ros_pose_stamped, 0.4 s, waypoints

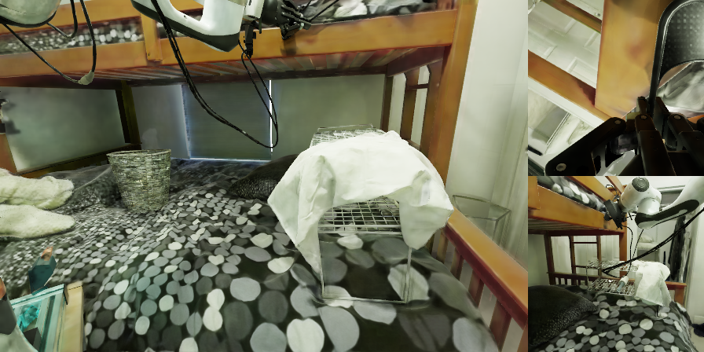R 826 186 725, 96 -18 -23, 28 42 86, 7. Camera 226 -500 514, 50 81 -29, 84 -54 -4
pose: {position: {x: 0.8261, y: 0.1860, z: 0.7246}, orientation: {x: 0.464, y: 0.630, z: 0.272, w: 0.560}}
gripper: {position: 0.0066}

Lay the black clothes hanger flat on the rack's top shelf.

pose: {position: {x: 0.8245, y: 0.1805, z: 0.7351}, orientation: {x: 0.471, y: 0.622, z: 0.266, w: 0.567}}
gripper: {position: 0.0000}
